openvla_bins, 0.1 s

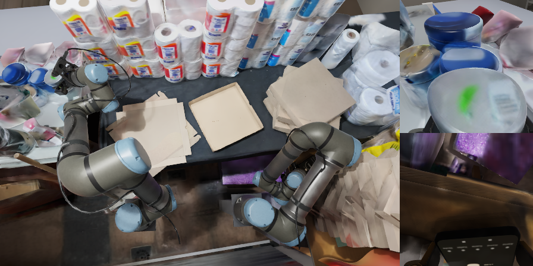R 629 242 1364, 48 1 88, -43 -87 25, 82. L -644 -239 998, -85 -5 53, 24 -92 29, 78. Camera 1205, 3 -29 -96

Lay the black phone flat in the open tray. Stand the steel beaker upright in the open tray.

127 127 124 128 127 129 122 128 128 129 128 128 128 111
